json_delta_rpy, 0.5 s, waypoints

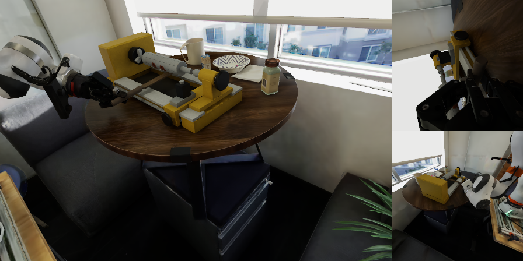R 480 11 67, 47 -84 -26, 4 32 -95, 20. Camera 218 -588 370, 54 59 -60, 67 -73 -11

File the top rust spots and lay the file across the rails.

{"arm": {"position": {"x": 26.3, "y": 1.4, "z": -1.3}, "rotation": {"roll": -1.5, "pitch": 2.2, "yaw": 0.0}, "grip": 0.00}}
